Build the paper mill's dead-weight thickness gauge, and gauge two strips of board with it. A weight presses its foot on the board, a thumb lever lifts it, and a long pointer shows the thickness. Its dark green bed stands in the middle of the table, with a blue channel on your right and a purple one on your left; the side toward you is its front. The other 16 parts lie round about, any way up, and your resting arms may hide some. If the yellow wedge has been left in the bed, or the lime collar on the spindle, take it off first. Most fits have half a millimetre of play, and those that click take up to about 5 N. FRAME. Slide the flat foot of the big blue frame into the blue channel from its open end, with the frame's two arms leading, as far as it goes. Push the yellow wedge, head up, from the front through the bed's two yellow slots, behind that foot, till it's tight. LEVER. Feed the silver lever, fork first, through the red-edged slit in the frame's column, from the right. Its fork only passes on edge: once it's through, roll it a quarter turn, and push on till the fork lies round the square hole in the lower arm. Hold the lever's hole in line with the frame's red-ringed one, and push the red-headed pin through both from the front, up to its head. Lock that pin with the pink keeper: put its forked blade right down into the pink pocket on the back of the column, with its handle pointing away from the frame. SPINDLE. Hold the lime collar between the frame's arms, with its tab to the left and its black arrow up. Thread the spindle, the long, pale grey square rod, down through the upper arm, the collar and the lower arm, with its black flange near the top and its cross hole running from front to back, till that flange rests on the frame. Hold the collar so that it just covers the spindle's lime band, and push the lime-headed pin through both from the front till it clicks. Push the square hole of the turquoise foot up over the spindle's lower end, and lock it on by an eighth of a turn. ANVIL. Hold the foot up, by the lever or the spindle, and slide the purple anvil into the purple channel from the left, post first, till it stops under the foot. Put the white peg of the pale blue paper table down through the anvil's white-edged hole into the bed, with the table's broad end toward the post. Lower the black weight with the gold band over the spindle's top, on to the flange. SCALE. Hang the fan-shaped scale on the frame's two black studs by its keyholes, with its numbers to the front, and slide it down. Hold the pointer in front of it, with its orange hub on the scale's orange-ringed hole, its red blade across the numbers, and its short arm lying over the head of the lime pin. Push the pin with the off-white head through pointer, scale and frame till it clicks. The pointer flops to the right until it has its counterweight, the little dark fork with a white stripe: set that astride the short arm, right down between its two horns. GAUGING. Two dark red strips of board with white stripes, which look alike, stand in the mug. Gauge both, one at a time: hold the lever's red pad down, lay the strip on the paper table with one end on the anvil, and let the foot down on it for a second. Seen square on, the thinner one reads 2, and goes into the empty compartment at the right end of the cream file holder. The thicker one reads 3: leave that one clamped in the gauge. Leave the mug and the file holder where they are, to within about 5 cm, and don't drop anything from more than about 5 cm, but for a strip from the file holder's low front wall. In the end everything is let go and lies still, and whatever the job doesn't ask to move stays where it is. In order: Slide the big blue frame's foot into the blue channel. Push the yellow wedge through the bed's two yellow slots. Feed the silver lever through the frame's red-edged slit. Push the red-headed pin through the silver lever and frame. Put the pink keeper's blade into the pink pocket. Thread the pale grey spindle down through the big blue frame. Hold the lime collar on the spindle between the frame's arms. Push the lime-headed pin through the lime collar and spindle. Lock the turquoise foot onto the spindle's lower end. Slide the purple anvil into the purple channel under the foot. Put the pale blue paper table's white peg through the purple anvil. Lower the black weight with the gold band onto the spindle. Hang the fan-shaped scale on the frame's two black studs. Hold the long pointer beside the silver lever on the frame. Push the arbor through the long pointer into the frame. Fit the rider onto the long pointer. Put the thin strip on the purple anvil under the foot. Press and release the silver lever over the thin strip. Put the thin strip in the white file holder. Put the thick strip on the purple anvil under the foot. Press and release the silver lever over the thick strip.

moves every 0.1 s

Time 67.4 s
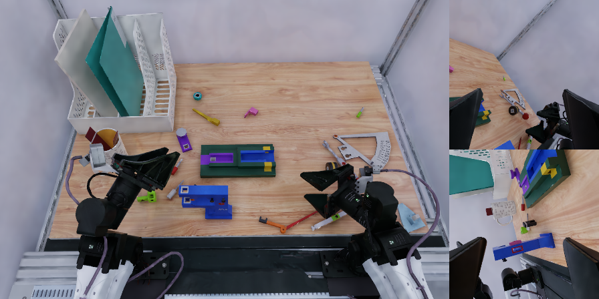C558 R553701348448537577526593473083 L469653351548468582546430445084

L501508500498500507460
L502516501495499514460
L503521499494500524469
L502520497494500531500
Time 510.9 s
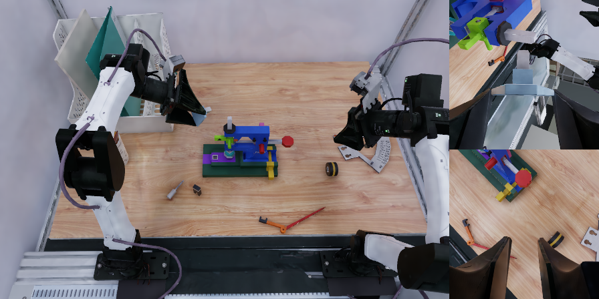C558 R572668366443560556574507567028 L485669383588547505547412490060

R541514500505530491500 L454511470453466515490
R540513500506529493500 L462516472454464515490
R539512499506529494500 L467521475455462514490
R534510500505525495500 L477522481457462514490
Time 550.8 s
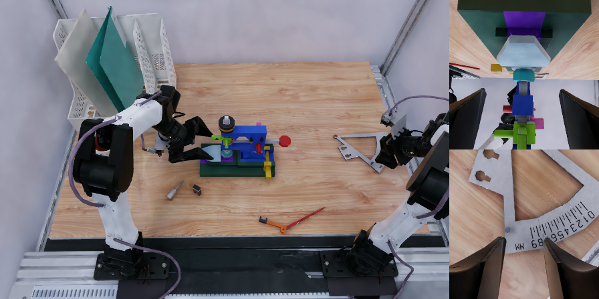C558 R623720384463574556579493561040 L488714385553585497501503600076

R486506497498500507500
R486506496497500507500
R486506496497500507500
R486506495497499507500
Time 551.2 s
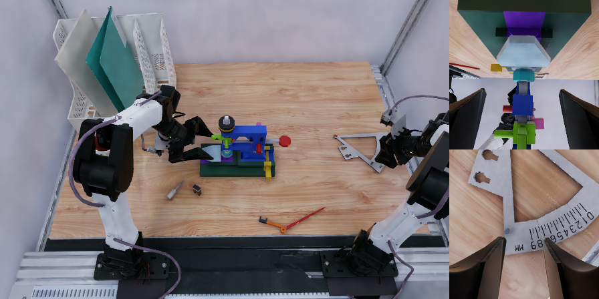C558 R623720384463574556579493561040 L488714385553585497501503600076

R487506495497499506500
R489505495497499505500
R491504494498500504500
R494503494498500503500
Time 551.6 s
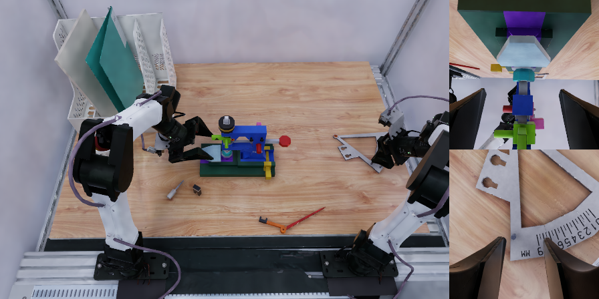C558 R620721384459573555578497562040 L488714385553585497501503600076

R497502495
hold
hold
R502499501
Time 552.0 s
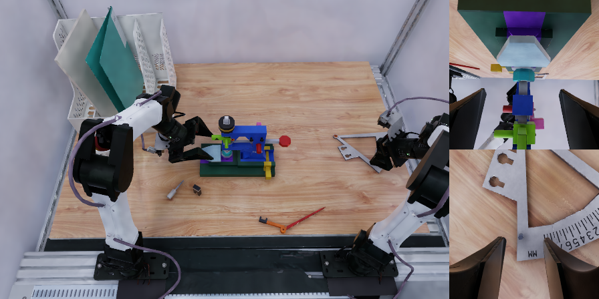C558 R619722383458573554579499562040 L488714385553585497501503600076

R502499501
R503499501
R502499501
R502499501
R502499501
R502499501
R502499501
R501501505501501499488
R499503508501501499488
R497505510502501499491
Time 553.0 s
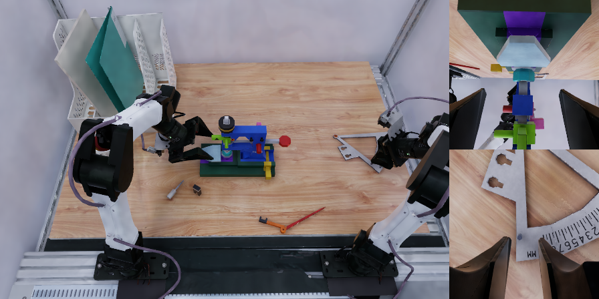C558 R619722383458573555579499561028 L488714385553585497501503600076

R494507512
R492510511
R492512510
R494513509
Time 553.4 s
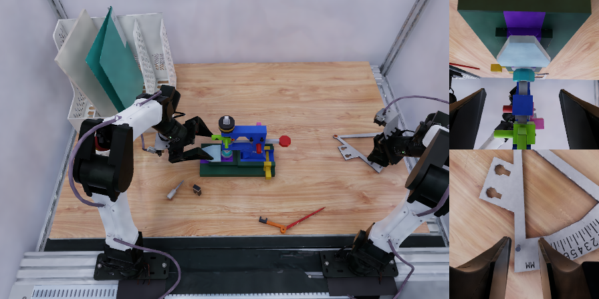C558 R617723386458572556579498562028 L488714385553585497501503600076

R495514508
R497511506
R497511505
R497511505
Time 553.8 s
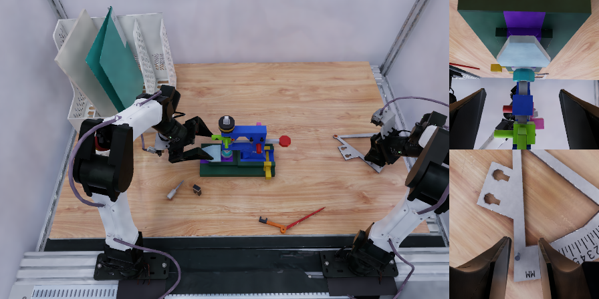C558 R616725387458571556579498561028 L488714385553585497501503600076

R497511504
R496512502499499500500
R496512501
R497511500
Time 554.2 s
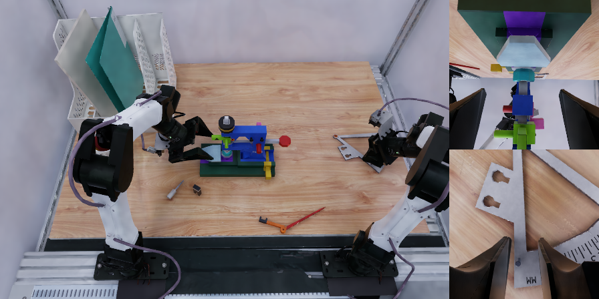C558 R615727388457571555579499562028 L488714385553585497501503600076

R497508501
R498506501
R498505502
R498505501
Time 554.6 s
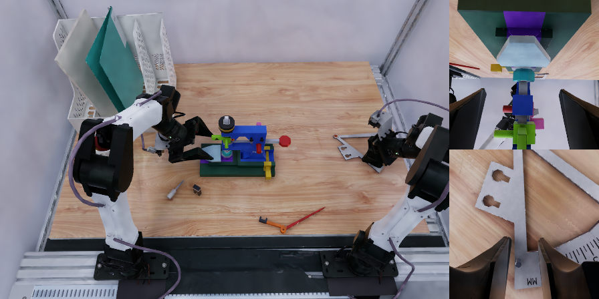C558 R615728388457571556579499562028 L488714385553585497501503600076

R498505501
R498505501
R499503500
hold
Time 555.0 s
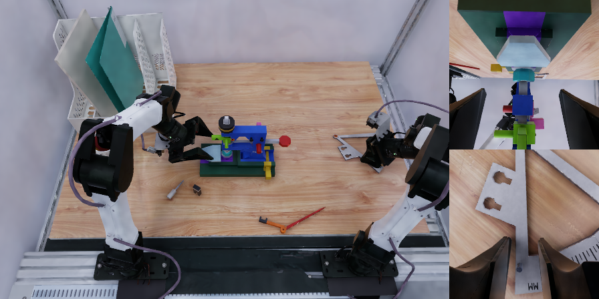C558 R614729388457571555578499562028 L488714385553585497501503600076

hold
hold
hold
R501500500499501499472
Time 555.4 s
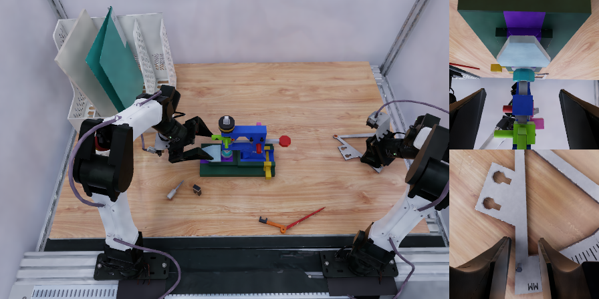C558 R614729388457572555578499562023 L488714385553585497501503600076

R501500500499501500472
R501499500499500500481
R501499500500500499487
R501500500500500499487
R501500500500500500487
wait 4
R500495498499500500490
R499490496498500501490
R499484497
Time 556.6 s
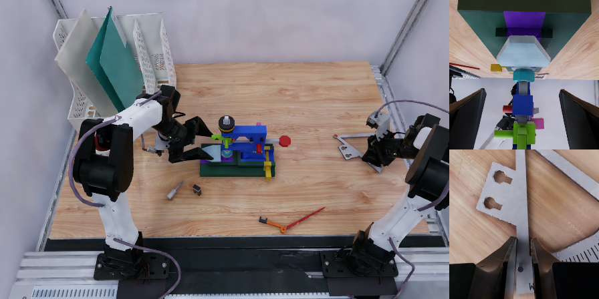C558 R614729388457572555579499562013 L488714385553585497501503600076

R500477497
R501474500500500500490
R502472503502500499490
R503475506504500499490
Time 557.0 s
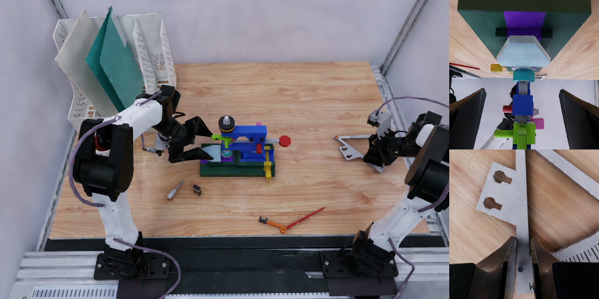C558 R614727386457574552579503562013 L488714385553585497501503600076

R503477507505500498490
R503481507505500499490
R503482507505500499490
R502483507505500499490
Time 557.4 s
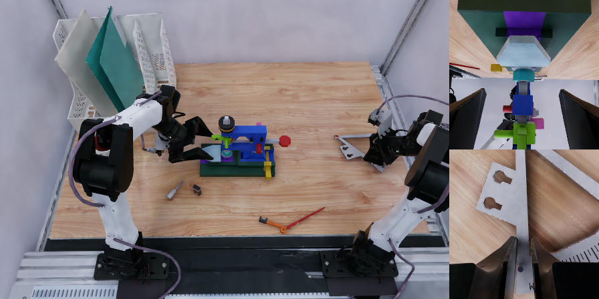C558 R614726386457574552579503562013 L488714385553585497501503600076

R503483508505500499490
R503484508505500499490
R502488506504500499490
R500494503
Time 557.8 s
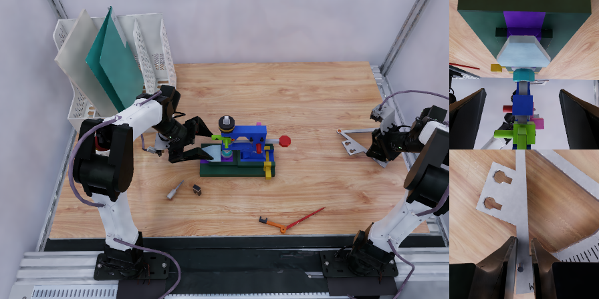C558 R615721388459573555579498562013 L488714385553585497501503600076

R498499500
R498501500
R498501500
R498501500
R498502500
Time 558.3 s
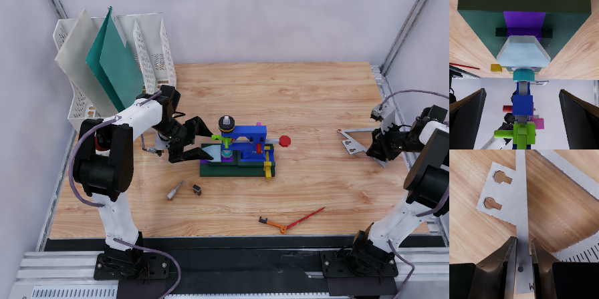C558 R615721388459572555579498562013 L488714385553585497501503600076

R499502499
R499502499
R499502499
R500502499
R500502499
R498494491499497499490 L496491497504505500500
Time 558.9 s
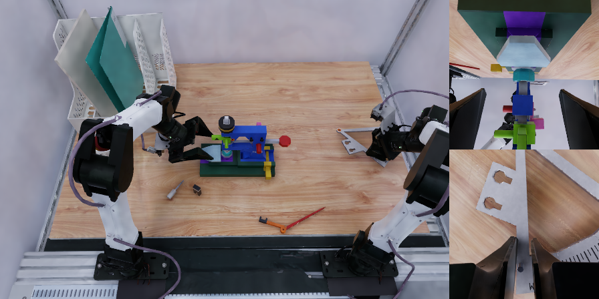C558 R615721388458572555579499562013 L488714385553585497501503600076

R497486484498494497490 L493482493507509500500
R492470476500488491490 L484465491517517500500
R489454473503483486490 L476447490526523500500
R486440472509477478490 L466431491538529501500
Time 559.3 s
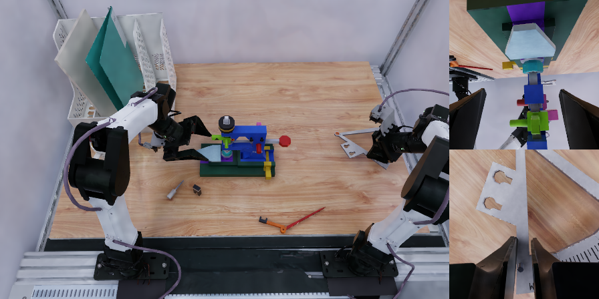C558 R612713383457574552573494568013 L485707383552585500515491598076

R484435470511474474490 L461424490546534503500
R476440467513471471490 L458430486549536508500
R472444466514469470490 L456439482550537512500
R468449468517469468490 L455450481550537517500
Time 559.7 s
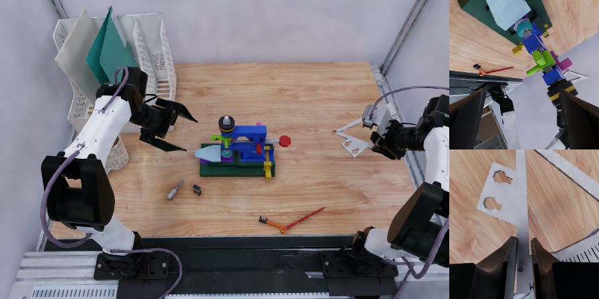C558 R604691375461573556548464580013 L474686381552582523543452577076

R466452471520469467490 L454457481550536520500
R462457475523471467490 L454463482550535525500
R459463478525473468490 L455469482549534528500
R461477484524478473490 L455476482547533532500
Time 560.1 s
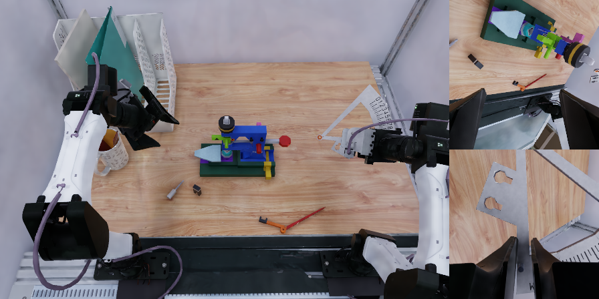C558 R588673366461565565508432573013 L461673376546576546571438532076

R466487491522483477490 L455484482545531535500
R474491502522489481490 L456492483542529538500
R477492510522493484490 L456496485542527541500
R478489514523496488490 L460497488539524541500
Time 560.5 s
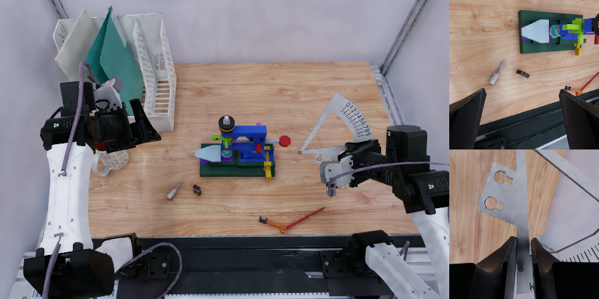C558 R573671360454558567481420557013 L450671368536569563591460492076

R478486516524498490490 L462498491537521540500
R475483519526499493490 L468501495530516535500
R472481521527499495490 L472504497525512530500
R464482522529498498490 L480507500517508522500
